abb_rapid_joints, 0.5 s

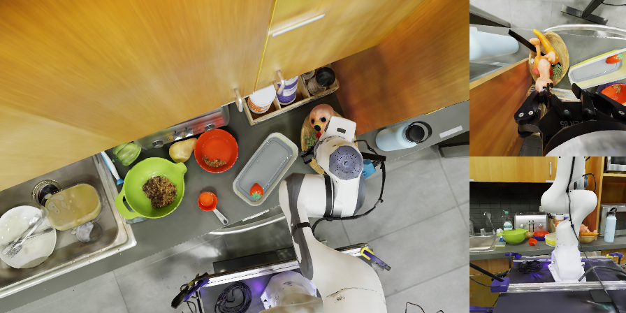R joints -7 -16 -14 -149 -9 145 -30, 439 -168 205, 19 -9 -98, -25 96 -13, 60. Camera 406 91 1446, 4 -1 -100, -22 -98 0
MoveAbsJ [-6.9,-16.0,-14.1,-149.0,-8.5,144.9,-30.0], vmax, fine, tool0;
g_MoveTo 60.1;

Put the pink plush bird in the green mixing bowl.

MoveAbsJ [-7.3,-8.3,-17.3,-145.1,-7.2,148.6,-35.2], vmax, fine, tool0;
g_MoveTo 59.7;
